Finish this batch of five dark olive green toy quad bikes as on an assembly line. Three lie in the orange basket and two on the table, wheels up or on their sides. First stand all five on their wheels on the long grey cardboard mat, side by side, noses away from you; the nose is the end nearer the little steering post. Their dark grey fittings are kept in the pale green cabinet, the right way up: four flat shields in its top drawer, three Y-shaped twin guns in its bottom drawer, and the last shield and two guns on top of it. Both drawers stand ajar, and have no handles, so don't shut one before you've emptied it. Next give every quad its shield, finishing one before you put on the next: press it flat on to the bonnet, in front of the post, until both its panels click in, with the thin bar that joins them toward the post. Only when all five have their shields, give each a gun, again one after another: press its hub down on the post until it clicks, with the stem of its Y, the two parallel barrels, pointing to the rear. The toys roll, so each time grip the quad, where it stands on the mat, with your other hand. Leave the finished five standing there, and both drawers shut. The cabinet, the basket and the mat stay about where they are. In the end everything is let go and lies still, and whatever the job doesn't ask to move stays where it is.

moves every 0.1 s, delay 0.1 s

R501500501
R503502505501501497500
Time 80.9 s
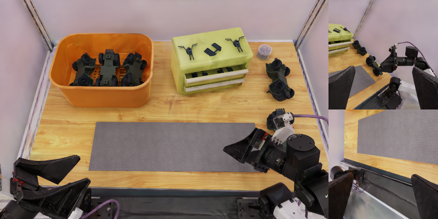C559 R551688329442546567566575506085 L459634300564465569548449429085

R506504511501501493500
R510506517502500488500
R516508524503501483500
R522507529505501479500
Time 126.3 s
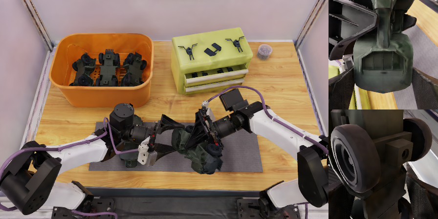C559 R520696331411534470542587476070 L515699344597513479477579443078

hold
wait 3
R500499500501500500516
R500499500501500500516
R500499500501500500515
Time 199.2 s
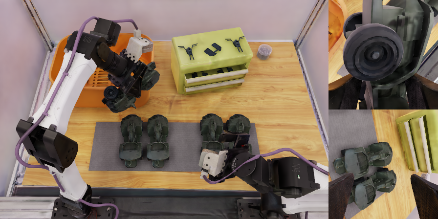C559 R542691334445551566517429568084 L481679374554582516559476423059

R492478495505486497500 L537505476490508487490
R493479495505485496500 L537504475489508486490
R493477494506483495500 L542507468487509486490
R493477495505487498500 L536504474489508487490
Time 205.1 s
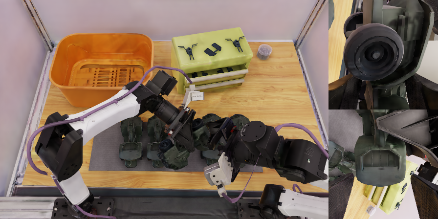C559 R535680335432563538454423545084 L522691333579543456513418444059

R500504499
hold
hold
hold
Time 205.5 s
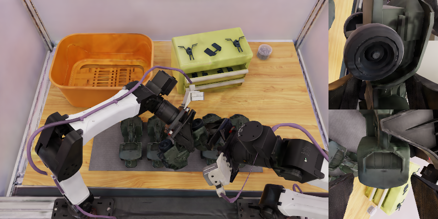C559 R535681335433564537453424545084 L522691333579543456513418444059

hold
R496499501501498502500
R492500504502496503500
R492500504502496503500
R493500506501497502500
R494500507502498502500
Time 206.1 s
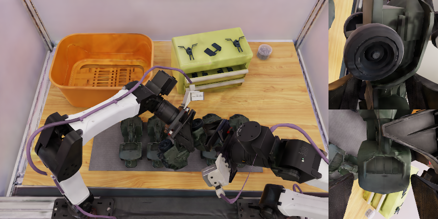C559 R533682335431563535452423543084 L522691333579543456513418444059

R495500506
R496504506
R498505506500500500500
R500506508
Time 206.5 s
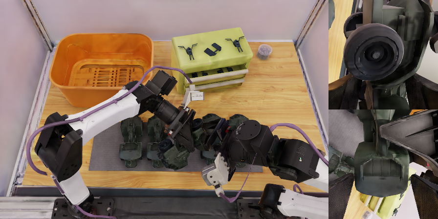C559 R532683337430562536452422541084 L522691333579543456513418444059

R500505507
R500503505
R499501502
R499500502
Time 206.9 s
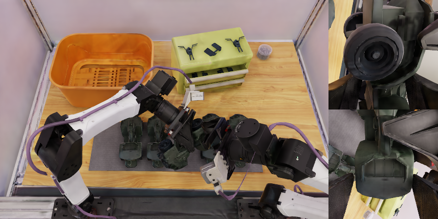C559 R532684338430562536452423542084 L522691333579543456513418444059

R499500502
hold
hold
hold
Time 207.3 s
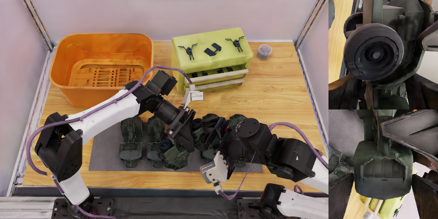C559 R532684338430562536453422542084 L522691333579543456513418444059

hold
R500500500499500499478
R500500500499500499478
R500500500499501500484
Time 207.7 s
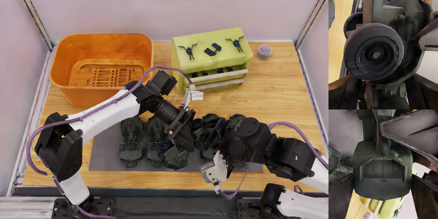C559 R532684338430562535453422542079 L522691333579543456513418444059

R501500500499501499485
R501500500499501499485
hold
hold
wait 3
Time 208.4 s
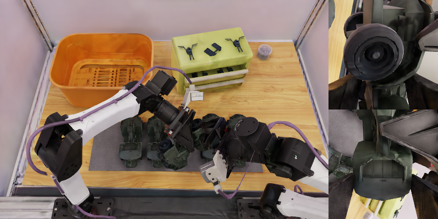C559 R532684338430562535452423542079 L522691333579543456514418444059

hold
hold
L500500500501500500524
L500500500501500500524
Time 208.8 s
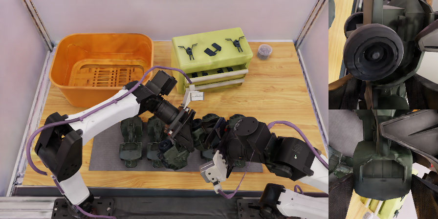C559 R532684338430563535452423542079 L522691333579543456514418444059

L500500500501500500523
R500495500
R498493501503500503490
R498491501503500504490 L500502500
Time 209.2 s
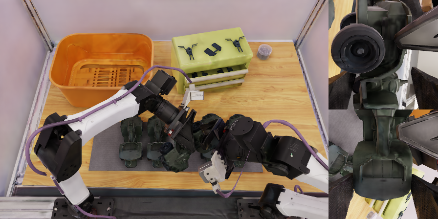C559 R532687338433567533449427545079 L522690333579543456513419443081

R498492502503500504490 L500502500
R497494501502499503490 L500502500
R496496502502499502490 L500502500
R497497502 L492494510
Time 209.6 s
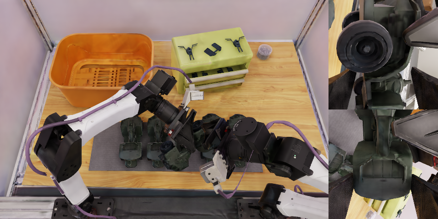C559 R532685338432565535451425544079 L522690333579543456513419443081

R498498501 L484486520
L482486521
L475490524
L470497520495501504500
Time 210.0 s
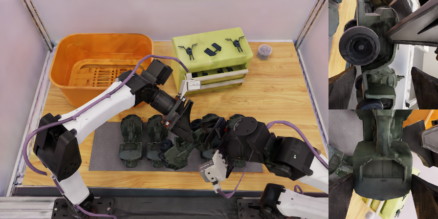C559 R532685339431563535452424543079 L519682340581544461512422438081

L474500514493502504500
L467499511496498504500
L462498506498496504500
L466499503498495503500
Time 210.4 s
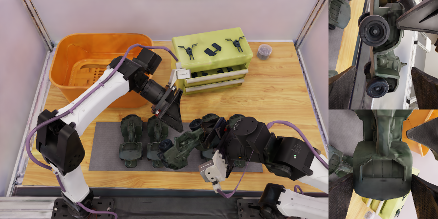C559 R532685339431563535452424543079 L512680345581546463516423438081

R500504502497507502490 L460499500504491504485
R500506503494514505490 L455501494508487505485
R500506503494514505490 L463506492506490506488
R500508504491518506490 L465511495508487507500
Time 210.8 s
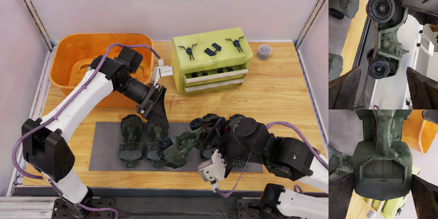C559 R531685339432562538456423547079 L499677345583550475524427436067

R501509506490522507490 L470519498509485508500
R500510507488526509490 L468531495508480511500
R500510507488528510490 L467529495511477511500
R501510507488529511490 L472528496513476510500
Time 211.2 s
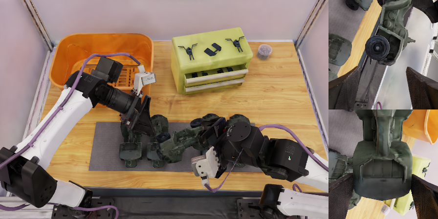C559 R531686340436562545470426560079 L490680341582556493538437432067

R501509507488530511490 L475531498513475510500
R500508507488531512490 L479536499511475510500
R500508507488531512490 L481539501511474511500
R499504507489531513490 L484539500511474511500
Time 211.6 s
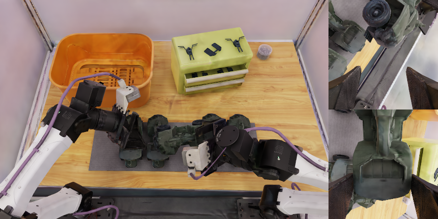C559 R530690341444563553491432573079 L483687335577561519555451432067

R498500507490531514490 L484540502512473510500
R496496506491531514490 L484540504512471510500
R495493506492531515490 L484541506513469510500
R495494505492532515490 L485541509513468510500
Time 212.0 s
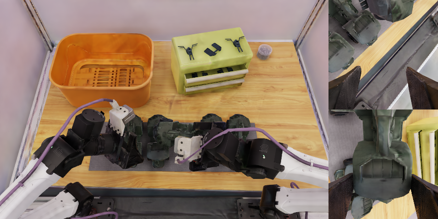C559 R528693342453565560516440578079 L480696329568562539569465437067

R498496505491532514490 L484542512514466510500
R499498504491532513490 L482541516515464510500
R500499503490531511490 L481540518517462509500
R501501502491531511490 L480540520518461508500
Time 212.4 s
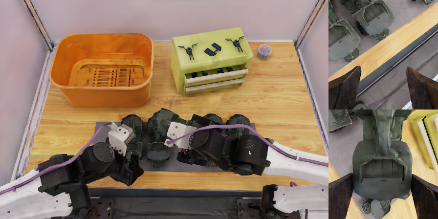C559 R525693343461565565543451576079 L478707324556561556581477445067

R501501502491531510490 L479540522520461508500
R502502501491531509490 L477541524521461509500
R503502501491531509490 L475539525523463509500
R503502501491531509490 L475537526524465507500
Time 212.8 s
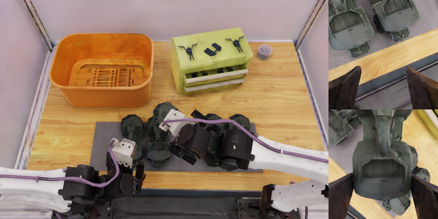C559 R521694343471569566565464566079 L477719325531558575594491467067

R505503501491531508490 L475534527525468506500
R505503502491531508490 L479520524521477502500
R506504503491532507490 L482506519517486499500
R507504503491532507490 L487494515514493497500
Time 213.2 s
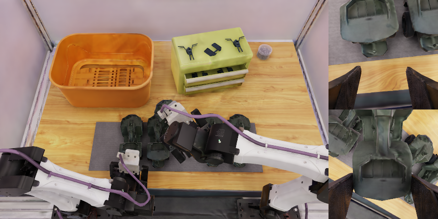C559 R518696343479574564583478552079 L474729329508550586600500491067

R508505504491532506490 L487494513512497501500
R509506503491531506490 L485496512511498505500
R509506502490531506490 L484497511510499507500
R508508500489530506490 L485498510509500507500
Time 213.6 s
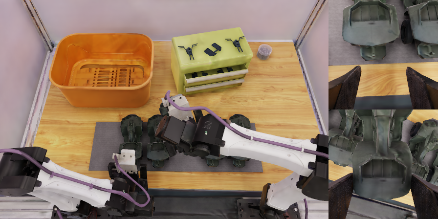C559 R516697344489578562595490529079 L473728330507546589600496494067

R507509499488529506490 L489498508507500506500
R509513497490523503490 L494498505505500504500
R511515496493517500490 L498498503503500502500
R512514496495512498490
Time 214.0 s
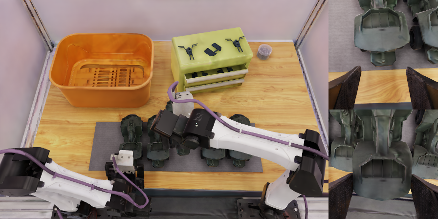C559 R514700345495582557600500509079 L470728332505540591600502494067

R513513496496509497490
R514515497496508496490
R514517497496507495490
R514519498496507495490
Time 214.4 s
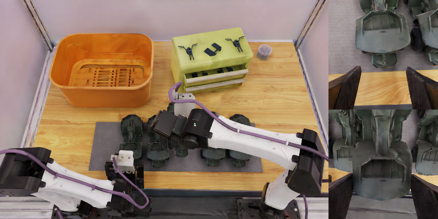C559 R514702344496583555600502504079 L470728332505539592600502494067

R512517499497506495490
R512514499498505495490
R512510499498504495490
R513508499498504495490
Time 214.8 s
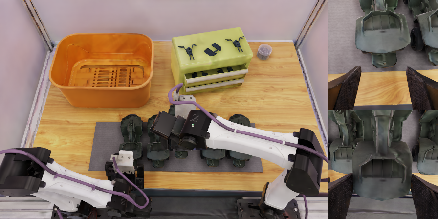C559 R514704344497584554600503501079 L470728332505539592600502494067

R514508499498503495490
R514508499498503494490
R513507498498503494490
R510504498499502495490
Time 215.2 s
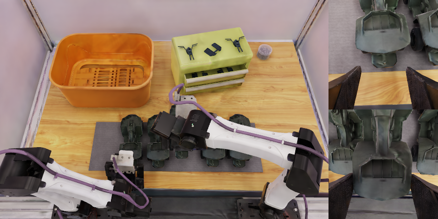C559 R515705344499584554600502499079 L470728332505539592600502494067

R509503498499501496490
R506500499
R505500500
R503499501
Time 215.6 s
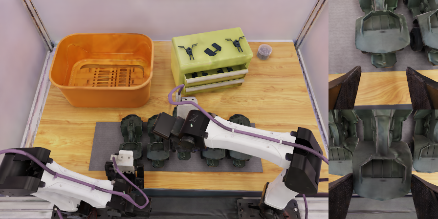C559 R517706344502585552600499498079 L470728332505540592600501494067

R501499501
hold
hold
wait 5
R502507502501499500490 L501500500500494500500
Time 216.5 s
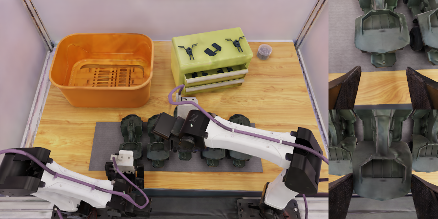C559 R517706344502585552600498498079 L470728332505540591600501494067

R503515502501497500490 L502500500500488500500
R502514502 L503499500500489501500
R498504503501498503490 L502498500500492500500
R492493504502498506490 L498496500500496498500
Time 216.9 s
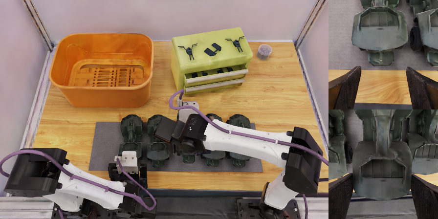C559 R520712343506586551600494499079 L472729332498540592600502501067

R492491504502498506490 L497497501
R493492503502498505490 L499497501
R494492502502498504490 L499497501
R495493501501499504490 L499497501
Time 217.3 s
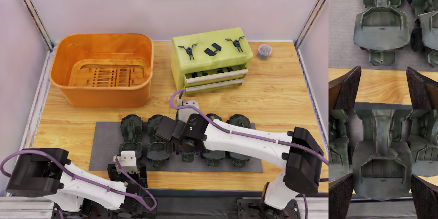C559 R519711344503585552600496499079 L471729332497540592600501502067

R497496500 L500497501
R498509500500499501490 L501498500
R499523500 L502499500
R500534500
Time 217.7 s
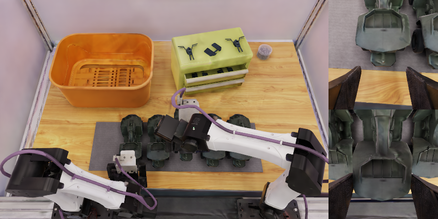C559 R518712344501584554600499500079 L471728332497540592600501503067

R500539500
R496536501
R494535502
R493525502
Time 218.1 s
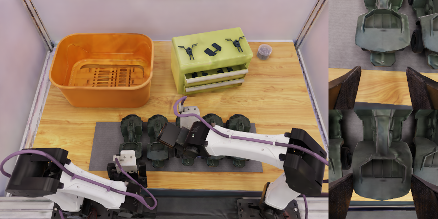C559 R520721344501584554600498501079 L471728332497540592600501503067

R494518501
R496512501
R498510500
R500511499
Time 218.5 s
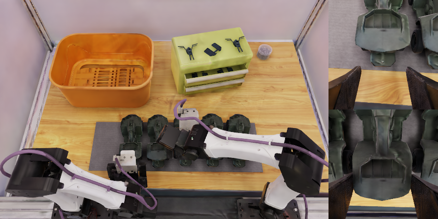C559 R518723345499584555600501501079 L471728332497540592600501503067

R501511498498500497490
R502510498498500497490
R502507498
R501503498499500500514
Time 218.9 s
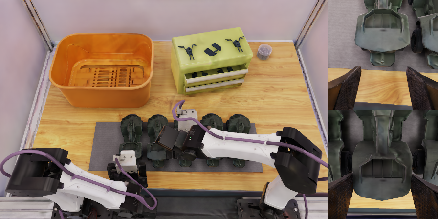C559 R518726345501584553600498501079 L471728332497540592600501503067

R500501499499500500507
R499500499499500501506
hold
hold
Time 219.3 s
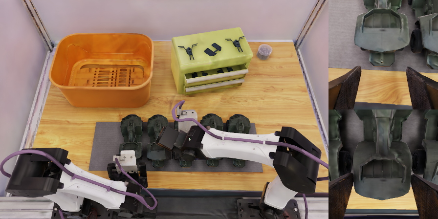C559 R518726345501584554600498501084 L471728332497540591600501503067

hold
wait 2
R500489499
R500478499
R501466502501498500500
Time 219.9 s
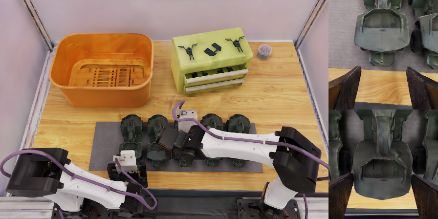C559 R519726344501585553600498501084 L471728332497540591600501503067

R501456506502497501500
R506452515503494503500
R512452522504491503500
R513459523504490502500
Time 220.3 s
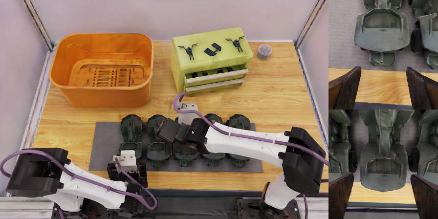C559 R519715348498584554600501503084 L471728332497540591600501503067

R512461525504487502488
R509463527505484502488
R508461531506483503490
R503466526506486504500
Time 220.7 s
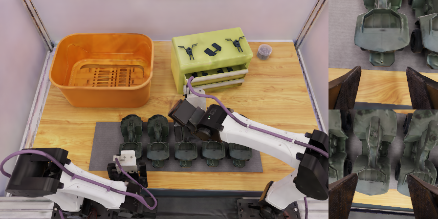C559 R526708357493583555599500512073 L471728332497540591600501503067

R499464528507485505500
R499463530507484505500
R502460536508483506500
R500464531508487506500
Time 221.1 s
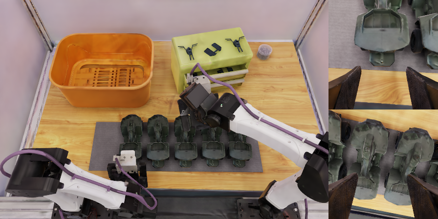C559 R529702365486582556598501522072 L471728332497540591600501503067

R499464531508486506500
R499464531508485505500
R501461538509483506500
R500468533508487505500
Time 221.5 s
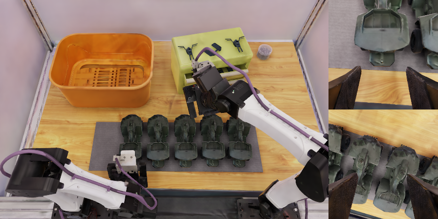C559 R532695373479580557595503530072 L471728332497540591600501503067

R499474533507486503500
R497478535506484503500
R500474541507483503500
R501477534507487503500
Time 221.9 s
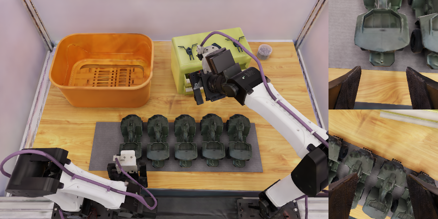C559 R536689385472577558592504539072 L471728332497540591600501503067

R500478534507486503500
R499479534507484503500
R500477542508483504500
R502481534506487503500
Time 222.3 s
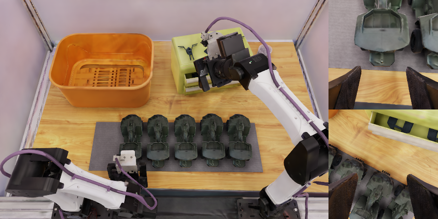C559 R539685396465573558588504548072 L471728332497540591600501503067

R501484533506486503500
R499485533506484503500
R500485540506483503500
R501488532505486503500
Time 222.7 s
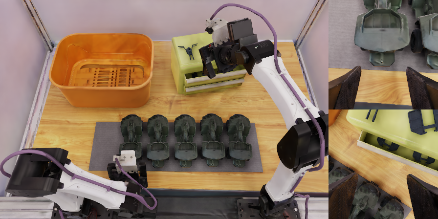C559 R542682407459570558583503556072 L471728332497540591600501503067

R501492531505486503500
R499495530505484503500
R499493536506483504500
R498494531505485503500
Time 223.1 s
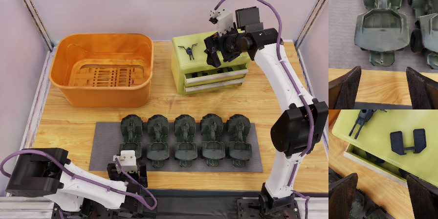C559 R545682419452567556577502564072 L471728332497540591600501503067

R499498525503487503500
R495498518503487503500
R494497516503488504500
R494498514503489504500
